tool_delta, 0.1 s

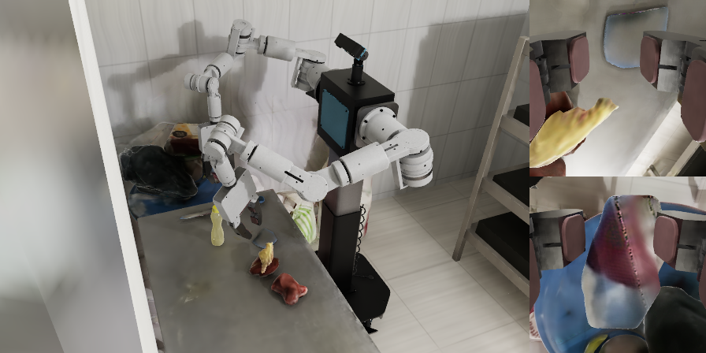R -205 1203 1745, 0 100 -2, -89 -1 -45, 57. L -47 1130 1313, 23 93 29, 57 -36 74, 53. Camera 1232, 0 56 83, 100 0 0

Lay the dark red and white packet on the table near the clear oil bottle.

R533502481499504508499 L502501502500500501499
